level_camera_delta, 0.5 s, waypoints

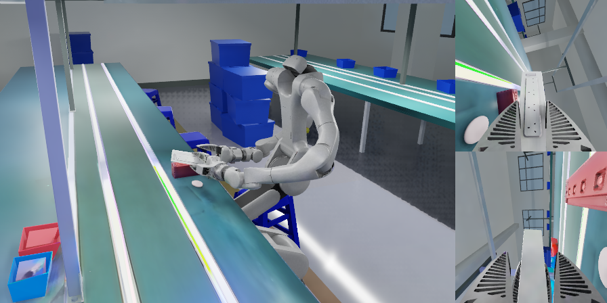R -141 693 1827, -83 -17 -53, -13 99 -11, 90. L -156 685 1758, -63 5 78, 15 -97 18, 52. Camera 832, 0 34 94, 100 0 0

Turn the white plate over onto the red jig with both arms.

R499500497495500499499 L494494506503497497459
